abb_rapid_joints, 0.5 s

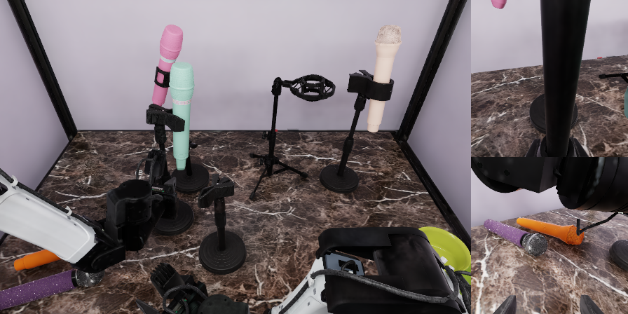R joints 89 132 60 65 28 4, 119 143 79, 54 83 -11, 84 -55 -1, 55. L joints -49 100 34 53 -39 -6, 357 152 132, 97 -16 -19, -17 -99 -3, 25. Camera -171 -21 648, 77 2 -64, 2 -100 -1
T_ROB_R: MoveAbsJ [89.1,131.9,60.1,64.6,28.4,3.6], vmax, fine, tool0;
T_ROB_R: g_MoveTo 55.3;
T_ROB_L: MoveAbsJ [-49.0,100.3,34.2,53.0,-39.3,-6.3], vmax, fine, tool0;
T_ROB_L: g_MoveTo 24.6;

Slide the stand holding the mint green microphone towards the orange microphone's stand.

T_ROB_R: g_MoveTo 55.6;
T_ROB_L: MoveAbsJ [-49.9,104.2,34.3,59.1,-41.5,-6.9], vmax, fine, tool0;
T_ROB_L: g_MoveTo 0.0;
